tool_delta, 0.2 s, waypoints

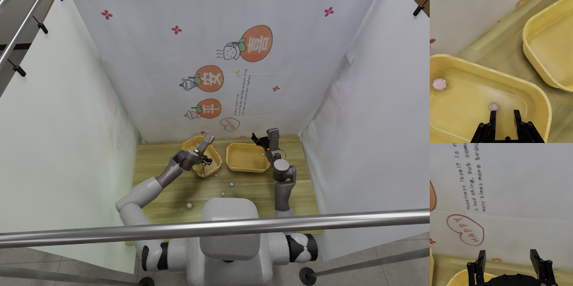R 217 1046 700, -22 28 94, 98 3 22, 70. L -60 1214 648, 34 83 45, 81 -1 -59, 27. Camera 1295, -2 85 53, 100 2 0

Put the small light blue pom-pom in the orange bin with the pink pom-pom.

L519537462500501501501
